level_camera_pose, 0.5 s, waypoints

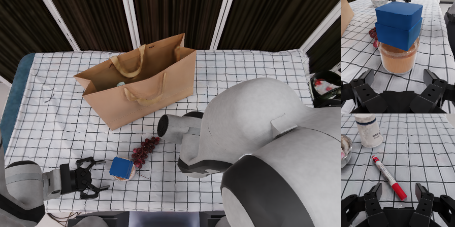R 220 813 200, 74 67 0, 0 0 -100, 59. L -242 820 81, 83 50 24, 27 1 -96, 85. Camera 860, 0 93 37, 100 0 0
R555703300574567500500500400059 L439705270583550524527501404085

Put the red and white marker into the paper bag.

R558709300574567499499500400034
